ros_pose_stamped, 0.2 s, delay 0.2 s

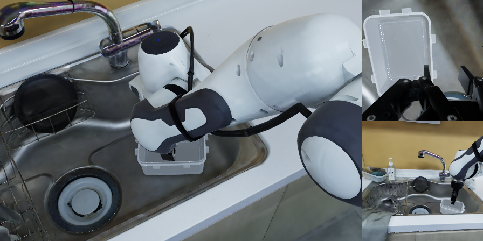R 587 75 261, -3 -4 -100, -82 57 0, 44. Camera 91 341 1153, 50 -30 -81, -51 -86 0
pose: {position: {x: 0.5870, y: 0.0748, z: 0.2610}, orientation: {x: 0.465, y: -0.885, z: 0.011, w: 0.023}}
gripper: {position: 0.0438}

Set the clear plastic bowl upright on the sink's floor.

pose: {position: {x: 0.6014, y: 0.0712, z: 0.2363}, orientation: {x: 0.495, y: -0.869, z: 0.017, w: 0.013}}
gripper: {position: 0.0443}
